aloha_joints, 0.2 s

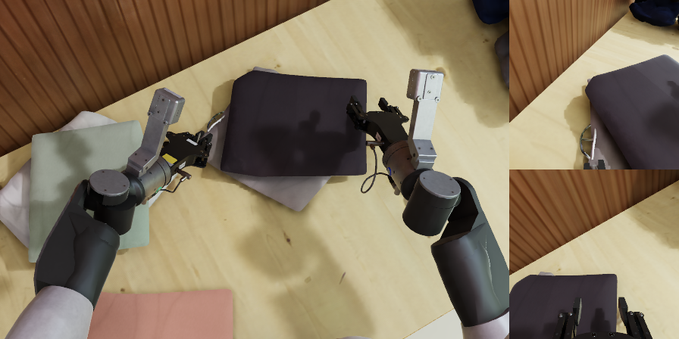R joints -21 10 14 -122 44 36 -28, 437 -361 115, 83 -22 -52, -41 -86 -30, 47. L joints -56 15 85 -55 -58 14 -20, 553 -95 31, 35 -73 -59, -87 -48 9, 10. Camera 109 41 1092, 31 -17 -94, -48 -88 0
[-0.982, 0.266, 1.487, -0.963, -1.015, 0.244, -0.341, 0.14, -0.363, 0.182, 0.247, -2.122, 0.771, 0.634, -0.483, 0.66]

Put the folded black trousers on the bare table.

[-0.985, 0.266, 1.488, -0.961, -1.011, 0.242, -0.340, 0.00, -0.365, 0.182, 0.247, -2.121, 0.771, 0.632, -0.483, 0.65]
